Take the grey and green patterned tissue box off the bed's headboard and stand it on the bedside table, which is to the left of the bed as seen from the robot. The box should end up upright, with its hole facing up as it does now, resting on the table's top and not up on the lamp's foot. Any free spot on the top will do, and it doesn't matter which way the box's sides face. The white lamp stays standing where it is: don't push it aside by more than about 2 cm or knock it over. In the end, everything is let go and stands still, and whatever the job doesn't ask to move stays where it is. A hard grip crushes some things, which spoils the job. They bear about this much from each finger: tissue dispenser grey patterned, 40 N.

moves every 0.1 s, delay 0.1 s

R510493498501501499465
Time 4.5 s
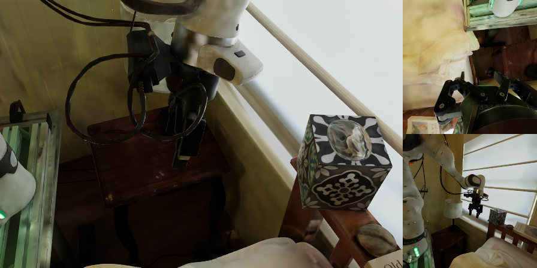C546 R487619352475595479481517597088e392512369

R520486497501501498465
R541476493503503496467
R557470491505505495477
R572468488507508493487
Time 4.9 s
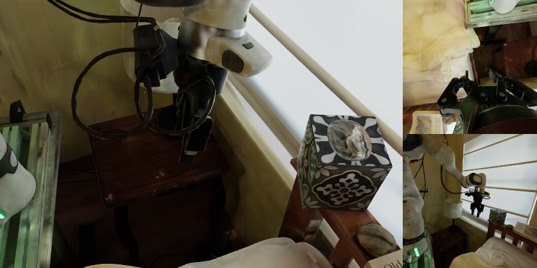C546 R493615352479596480483517597062e394512369

R582470485508509492500
R588475484509509492500
R592480484510509492500
R596487484510509492500
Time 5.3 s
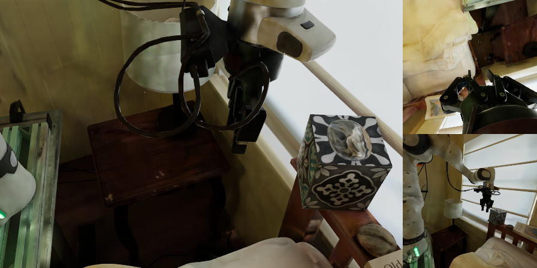C546 R515605348489599488494511599053e406514368

R598492483509508492500
R593499484507506493500
R587504485506505495500
R571507488504502497500
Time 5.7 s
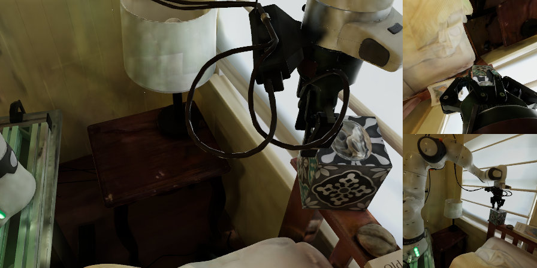C546 R540603344498600496504504600053e424521367

R556508491
R535505495
R520501497
R510497499
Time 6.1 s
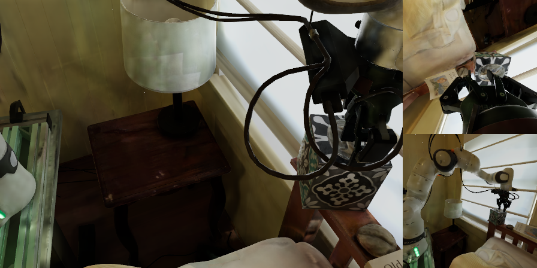C546 R556606341501600498506502600053e438529365

R504495499
R502495500
R500497500
hold
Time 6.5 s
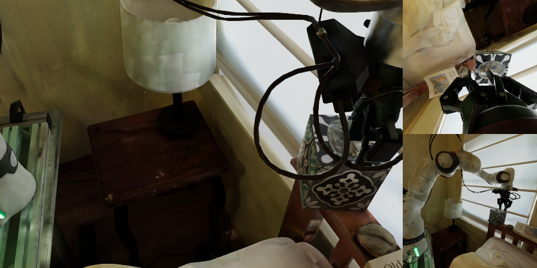C546 R557605341500600498506502600053e439530365

hold
hold
hold
hold
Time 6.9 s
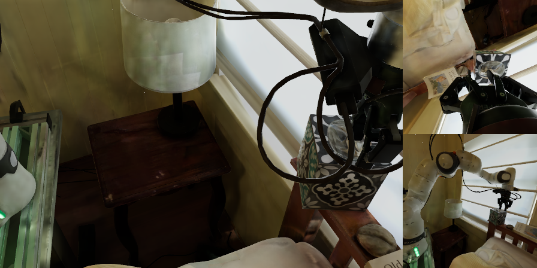C546 R557605341500600500505501600053e440531365

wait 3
R498510499
R497520497
R497529497
R498535497
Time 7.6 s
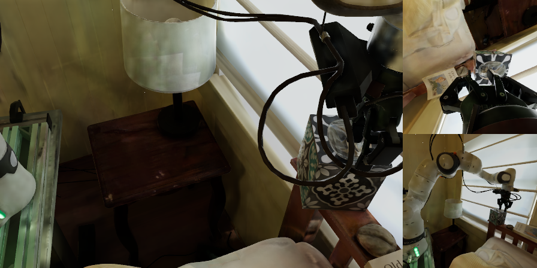C546 R557607341499600500505500600053e441532365

R499531498
R499524499
R499513499500501498460
R499504500500501498460
